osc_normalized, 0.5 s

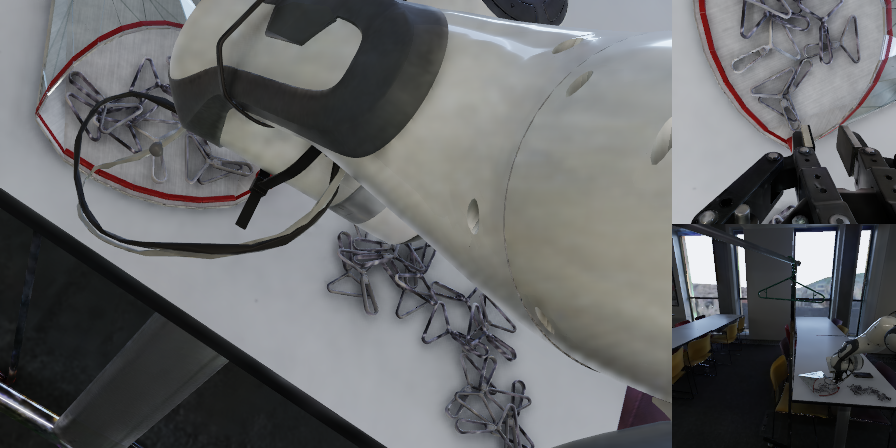R 697 -177 74, 30 -9 -95, 78 -56 29, 25. Camera 302 210 696, 38 -52 -76, -22 -85 47

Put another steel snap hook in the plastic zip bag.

[-0.350, -0.306, -0.001, -0.011, 0.107, 0.135, 0.44]
